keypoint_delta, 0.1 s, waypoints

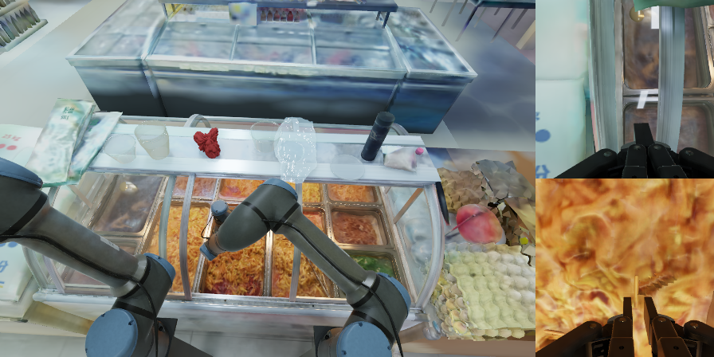R -194 1275 602, 0 100 0, -100 0 -1, 13. L -911 844 480, 2 89 45, 100 0 -4, 1. Camera 1406, 2 78 62, 100 -2 0

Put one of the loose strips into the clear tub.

R501521494504499500495499500 L501501500494499500503499500
